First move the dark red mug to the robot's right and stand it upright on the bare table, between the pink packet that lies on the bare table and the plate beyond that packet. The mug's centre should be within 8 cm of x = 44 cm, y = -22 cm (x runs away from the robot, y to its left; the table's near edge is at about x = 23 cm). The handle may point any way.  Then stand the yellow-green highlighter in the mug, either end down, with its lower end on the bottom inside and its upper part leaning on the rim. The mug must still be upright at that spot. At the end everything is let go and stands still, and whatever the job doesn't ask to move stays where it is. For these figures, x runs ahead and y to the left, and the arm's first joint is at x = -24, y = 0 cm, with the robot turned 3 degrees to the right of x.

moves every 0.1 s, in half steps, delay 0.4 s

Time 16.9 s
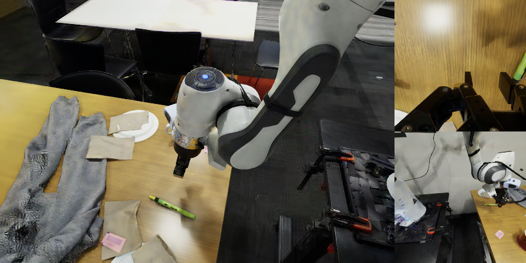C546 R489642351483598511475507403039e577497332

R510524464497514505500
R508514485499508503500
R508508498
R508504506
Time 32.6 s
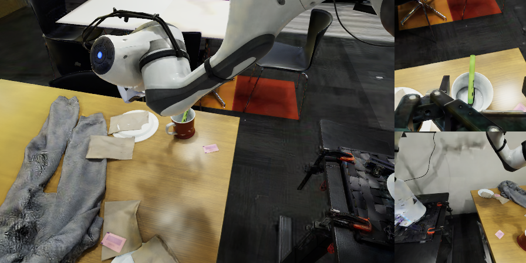C546 R486609407533568565589499455088e568512335

R496502501
R496502501
R496502501
R496502501
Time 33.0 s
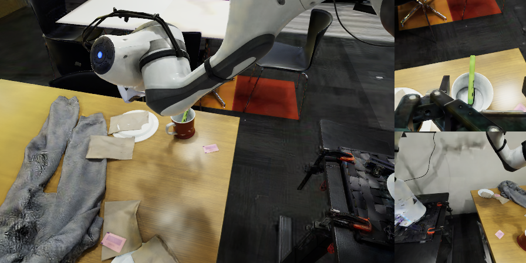C546 R486609407533568565589499455088e568512336

R496502501
R496502501
R496502501
R496502501
done
